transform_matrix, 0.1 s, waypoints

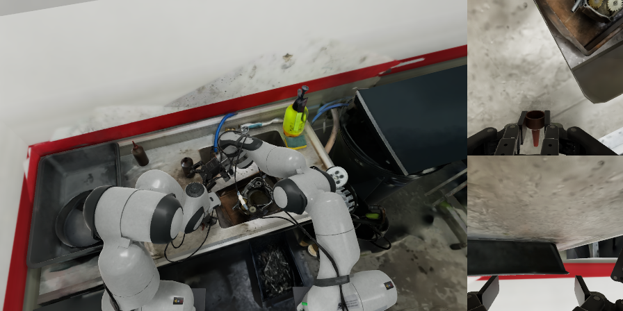R 517 243 112, -46 80 -37, -87 -50 1, 90. L 350 182 33, 0 0 -100, -23 -97 0, 25. Camera -93 42 1256, 56 0 -83, -2 -100 -1
right matrix: 0.179 -0.867 -0.465 0.517 -0.325 -0.498 0.804 0.243 -0.929 0.007 -0.370 0.112; gripper: 0.090
left matrix: 0.972 -0.235 -0.003 0.350 -0.235 -0.972 0.000 0.182 -0.003 0.001 -1.000 0.033; gripper: 0.025

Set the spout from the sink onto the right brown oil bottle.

right matrix: 0.182 -0.868 -0.462 0.517 -0.327 -0.496 0.804 0.243 -0.927 0.005 -0.375 0.112
left matrix: 0.970 -0.245 0.003 0.370 -0.245 -0.970 0.003 0.190 0.002 -0.003 -1.000 0.086; gripper: 0.000
